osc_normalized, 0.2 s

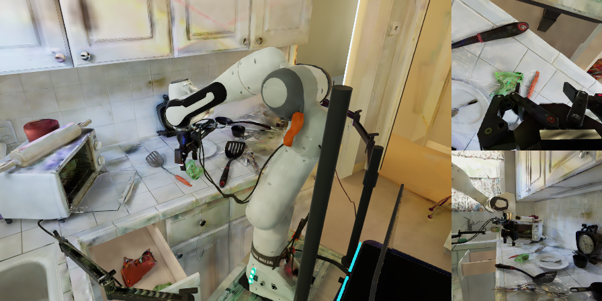R 423 -71 99, -5 -4 -100, -23 97 -2, 87. Camera -324 661 721, 54 -70 -47, -79 -61 0

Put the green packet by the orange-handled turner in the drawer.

[0.080, -0.125, -0.001, 0.010, -0.024, -0.091, -1.00]
